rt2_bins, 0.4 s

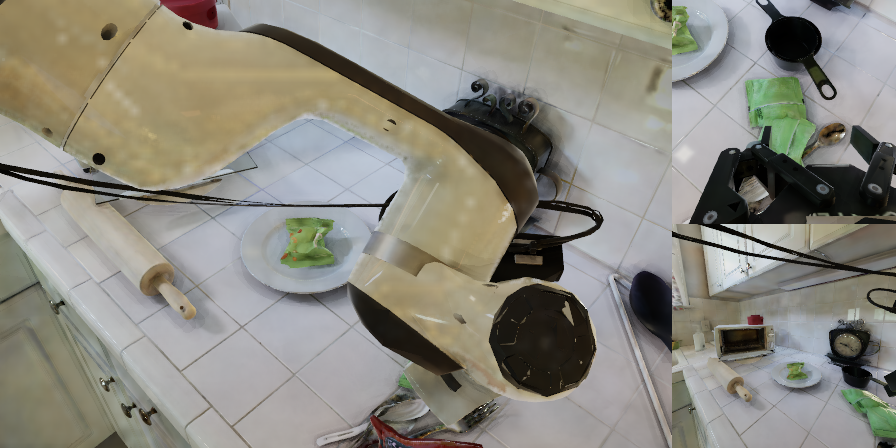R 563 -430 91, 54 30 -79, 49 -87 1, 87. Camera 124 -555 659, 59 45 -67, 60 -80 0

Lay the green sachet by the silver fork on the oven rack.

0 114 129 128 130 126 110 0
